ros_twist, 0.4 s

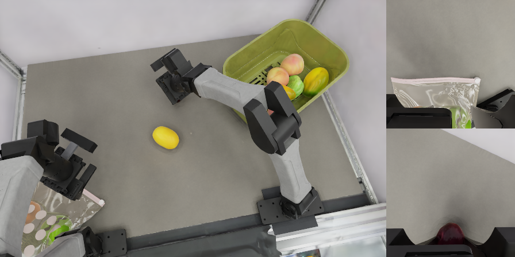R 446 -23 33, 49 29 -82, 51 -86 0, 47. L 159 338 97, -1 0 -100, -62 -79 1, 72. Camera -10 10 826, 37 -8 -92, -19 -98 1

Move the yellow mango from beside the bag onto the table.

right_twist: {linear: {x: 0.000, y: 0.000, z: -0.002}, angular: {x: 0.00, y: 0.00, z: 0.00}}
right_gripper: {position: 0.010}
left_twist: {linear: {x: 0.000, y: -0.006, z: -0.003}, angular: {x: 0.00, y: 0.00, z: 0.00}}
left_gripper: {position: 0.070}
